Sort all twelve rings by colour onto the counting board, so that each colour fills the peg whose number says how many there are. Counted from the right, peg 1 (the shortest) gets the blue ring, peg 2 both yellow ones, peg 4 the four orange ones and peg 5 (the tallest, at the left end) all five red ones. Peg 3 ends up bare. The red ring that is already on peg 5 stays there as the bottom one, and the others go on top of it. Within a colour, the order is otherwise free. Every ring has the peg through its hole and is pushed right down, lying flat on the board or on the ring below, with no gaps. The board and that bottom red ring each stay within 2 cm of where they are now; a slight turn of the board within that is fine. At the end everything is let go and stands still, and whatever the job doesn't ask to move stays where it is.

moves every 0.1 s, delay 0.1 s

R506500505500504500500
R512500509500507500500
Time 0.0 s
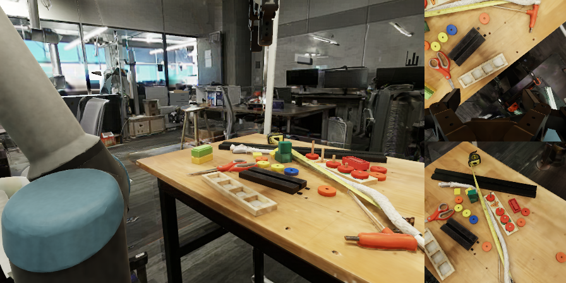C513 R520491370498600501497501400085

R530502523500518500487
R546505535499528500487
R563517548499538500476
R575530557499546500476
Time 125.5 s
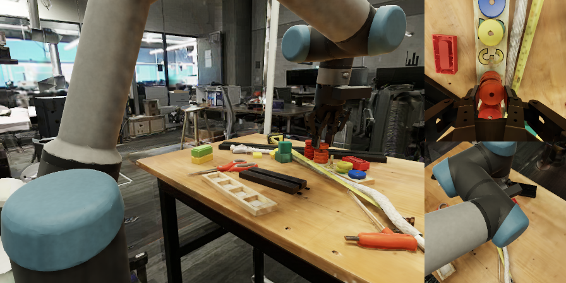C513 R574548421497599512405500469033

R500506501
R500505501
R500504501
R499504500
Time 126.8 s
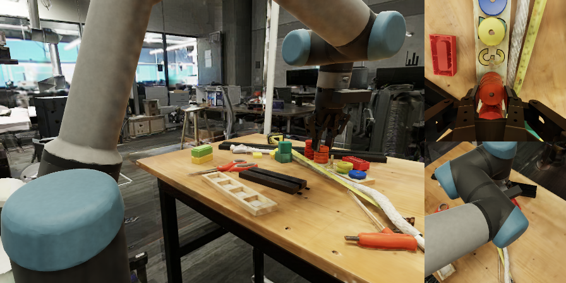C513 R574550421496599512405500469033

R500499500500501500514
R500498500500500500512
R500498500500500500512
R500498500500500500512
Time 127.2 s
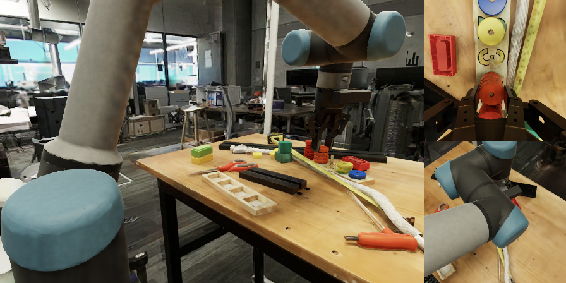C513 R574550421496599512405500470036

R500491500500500500509
R500485500
R501467499499500499506
R502452498499500499506
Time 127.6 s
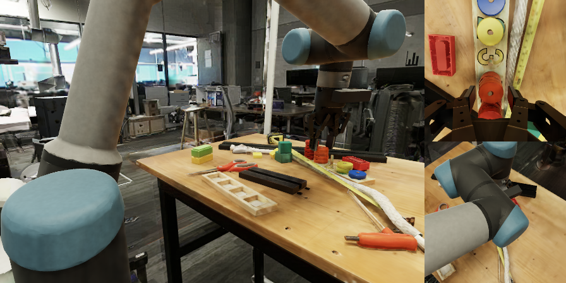C513 R573548421496599512405499470045

R504439493495500497540
R506431488491500496540
R506438486490500496536
R506447486490500496534
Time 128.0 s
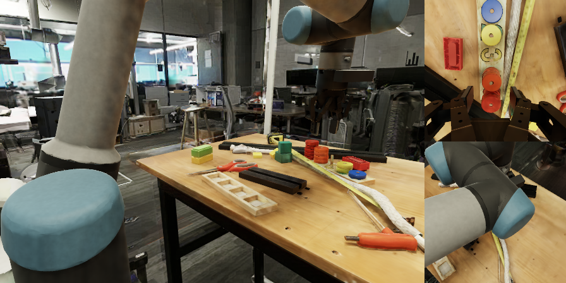C513 R574535419497600507405499470060

R505462489493500497525
R503475493495500498511
R502485496497500498500
R501490498
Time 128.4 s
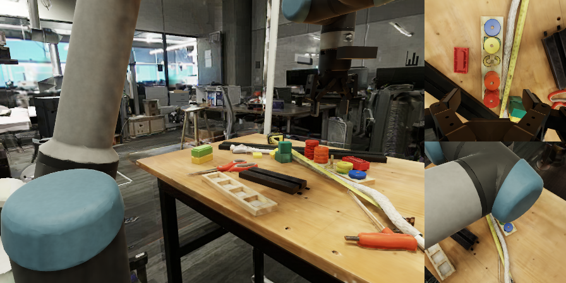C513 R575527417499600500405499470085

R501493499
R501495500
R501496500
R501497501
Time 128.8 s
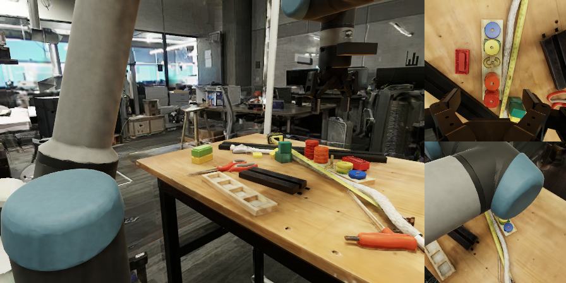C513 R575526416500600499405500470085

hold
hold
hold
hold
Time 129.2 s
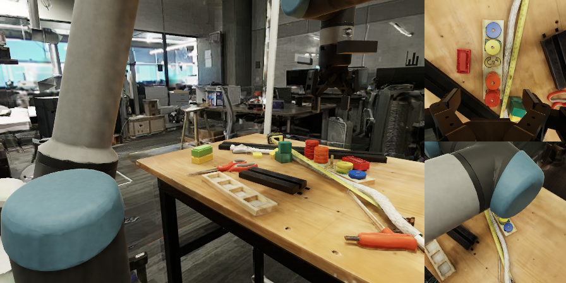C513 R576525416501600500405500470085

hold
hold
hold
hold
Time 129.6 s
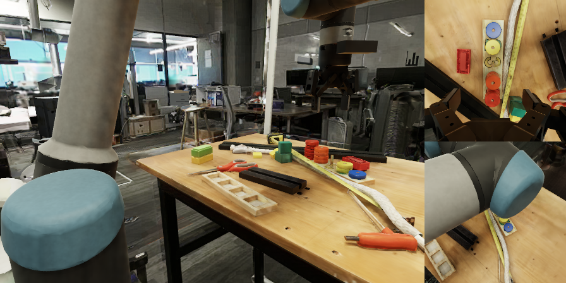C513 R576525416500600500405500470085

hold
hold
hold
hold
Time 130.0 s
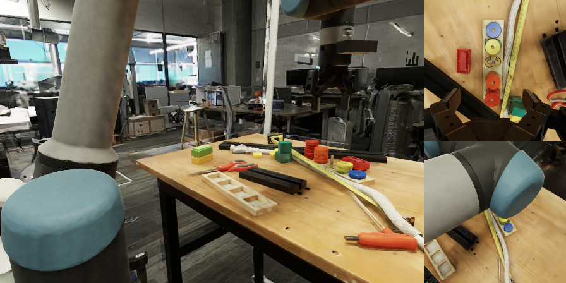C513 R576525417500600500405500470085

hold
hold
hold
hold
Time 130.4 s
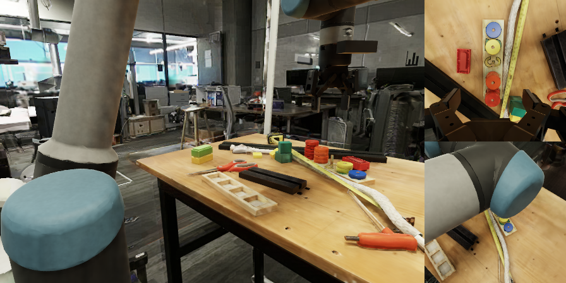C513 R576525417501600500405500470085

done
